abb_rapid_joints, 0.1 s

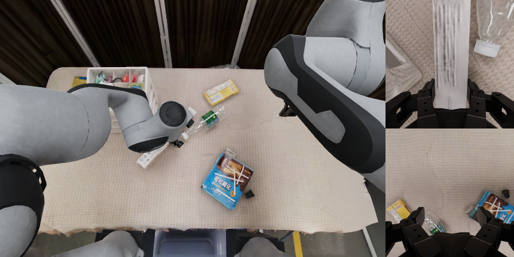R joints -1 -14 0 -132 -1 117 44, 464 -259 297, -2 -1 -100, -100 -1 2, 78. L joints 18 13 -36 -147 50 154 -70, 419 106 52, 14 17 -98, -60 -77 -22, 43. Camera 150 -12 841, 37 2 -93, 5 -100 0
T_ROB_R: MoveAbsJ [-1.3,-13.7,0.5,-132.3,-0.8,117.2,44.2], vmax, fine, tool0;
T_ROB_R: g_MoveTo 78.1;
T_ROB_L: MoveAbsJ [18.4,13.1,-36.4,-147.2,50.4,154.2,-70.1], vmax, fine, tool0;
T_ROB_L: g_MoveTo 42.5;

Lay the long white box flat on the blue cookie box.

T_ROB_R: g_MoveTo 78.0;
T_ROB_L: MoveAbsJ [18.5,12.6,-36.5,-147.3,49.9,154.0,-69.6], vmax, fine, tool0;
T_ROB_L: g_MoveTo 42.0;
